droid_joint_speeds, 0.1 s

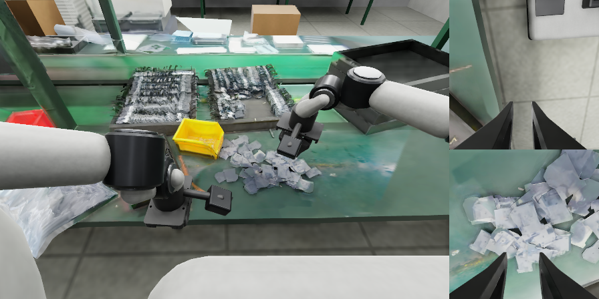R joints -43 50 -45 -111 -30 -18 -88, 479 -123 101, -1 1 -100, 49 87 0, 30. L joints -76 72 -99 -145 7 57 -44, 276 157 102, -1 0 -100, -100 7 1, 17. Torso joints 558. Base. Camera 64 62 535, 70 0 -72, 0 -100 0

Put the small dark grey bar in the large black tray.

[0.00, 0.00, 0.00, 0.00, 0.00, 0.00, 0.00, 0.67, 0.00, 0.00, 0.00, 0.00, 0.00, 0.00, 0.00, 0.80, 0.000, 0.049, 0.001, 0.00]
